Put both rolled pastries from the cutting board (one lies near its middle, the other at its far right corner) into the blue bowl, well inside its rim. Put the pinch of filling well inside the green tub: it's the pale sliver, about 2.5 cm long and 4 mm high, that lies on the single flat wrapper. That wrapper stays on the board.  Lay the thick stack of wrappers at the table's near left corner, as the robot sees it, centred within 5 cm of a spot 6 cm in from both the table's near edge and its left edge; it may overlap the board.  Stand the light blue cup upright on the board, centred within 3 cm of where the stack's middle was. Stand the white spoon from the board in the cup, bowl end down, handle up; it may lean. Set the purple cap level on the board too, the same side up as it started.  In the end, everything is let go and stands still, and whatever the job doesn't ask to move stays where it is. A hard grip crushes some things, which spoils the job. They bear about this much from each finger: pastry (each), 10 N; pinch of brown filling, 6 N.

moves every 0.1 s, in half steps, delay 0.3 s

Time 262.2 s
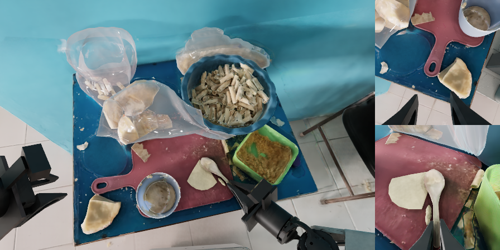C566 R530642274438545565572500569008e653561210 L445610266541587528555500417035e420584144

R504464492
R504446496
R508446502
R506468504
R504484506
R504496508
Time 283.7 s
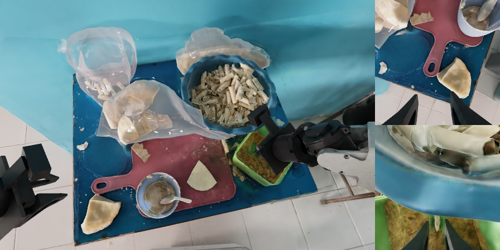C566 R550639295478594526576499565018e651545235 L445610266541587527555500416036e367530163

R502476498 L526496506496494500490
R504452496 L549492511492488500490
R511438487 L573482522492482500495
R526430496502504500500 L588476531492480498500
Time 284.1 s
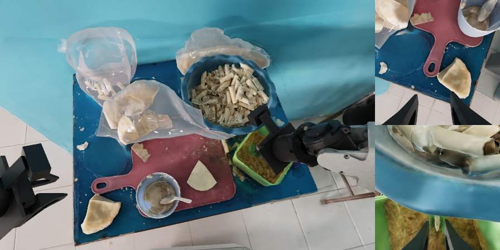C566 R550638294478594526575499566018e652544235 L445610265540588526555499417031e369533163

R532434494 L590476531490480497500e518546573
R545456477502504502500 L594476530490478495500e489490618
R554472463504506502500 L592478530486476499500e477460647
R567478458504508502500 L598476536484472503500e484462665
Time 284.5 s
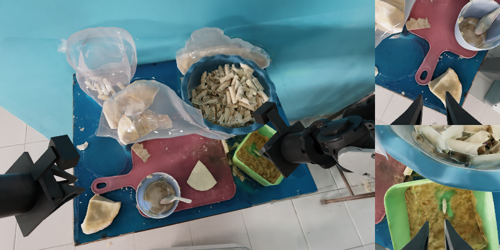C566 R551627291477594525576501566018e656541233 L455610267538589525563495423025e373543165

R546490473 L586478529484474503500e485460653
R546490473502506500500 L605484524480470503500e500478662
R548486467502506500500 L617488525476464503500e516500667
R557482453502506502500 L631488528474460504500e536524670
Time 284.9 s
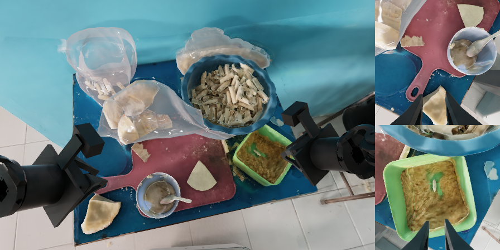C566 R562620285477593529578500562018e665532224 L465608270540588526567490427025e373545175

R550492469 L617490523476464505500e532516660
R550492473 L631494522478460503500e545532657
R548484467 L645496521480458501500e559548656
R553480455 L653498521484454501500e571558653
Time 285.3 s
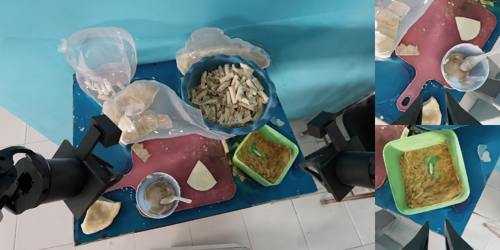C566 R570617279477592531581500559018e671526215 L472607273540588526573487433025e374546183

R565484460 L661498524492454496500e578566637
R558488467 L663498522500454492500e583572619
R537490476 L643496517505462490500e576564597
R519494485 L633494514513470487500e576568567
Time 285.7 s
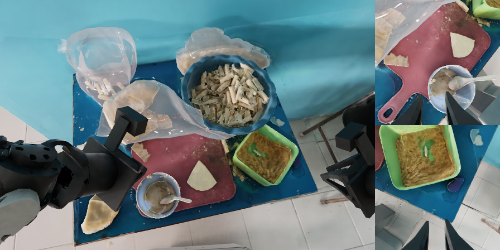C566 R578614272476592531580501560018e675518206 L485607276538588529582483446025e379551195

R504500494 L613490517521476485500e572570532
L571492512517486489500
L564504502515488491500
L564510508519482491500
